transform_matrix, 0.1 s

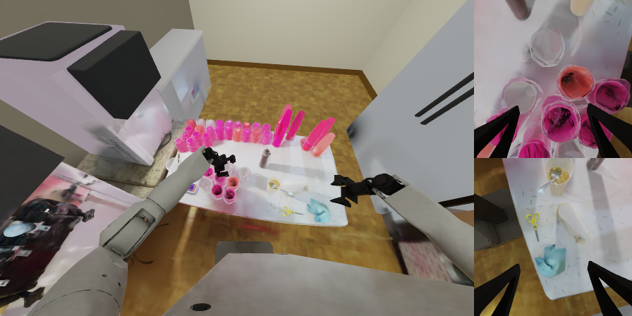R 389 -423 306, 15 39 -91, 93 -37 0, 89. L 566 133 209, 6 -43 -90, -99 -13 0, 89. Base. Head 0 58. Camera 158 61 1001, 53 1 -85, 1 -100 0
right matrix: 0.338 0.929 0.152 0.389 0.844 -0.371 0.387 -0.423 0.415 -0.003 -0.910 0.306; gripper: 0.089
left matrix: 0.113 -0.992 0.056 0.566 -0.893 -0.126 -0.432 0.133 0.436 -0.001 -0.900 0.209; gripper: 0.089
base: 0.000 0.000 0.000
head: 0.000 1.016

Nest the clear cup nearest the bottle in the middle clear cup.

right matrix: 0.337 0.929 0.153 0.389 0.845 -0.370 0.386 -0.423 0.415 -0.001 -0.910 0.306
left matrix: 0.138 -0.988 0.073 0.579 -0.880 -0.156 -0.449 0.068 0.455 -0.003 -0.891 0.211; gripper: 0.090
